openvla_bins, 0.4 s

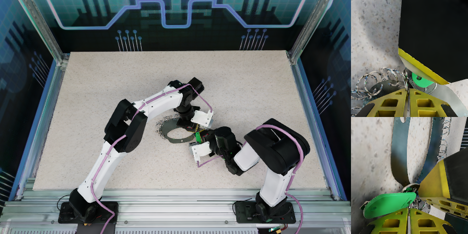R 109 69 1041, -46 -35 82, -26 -83 -50, 3. L 78 48 1049, 34 61 72, -39 79 -48, 4. Camera 953, -1 -50 -86

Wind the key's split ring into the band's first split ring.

128 128 128 128 128 128 0 128 128 128 127 126 128 0
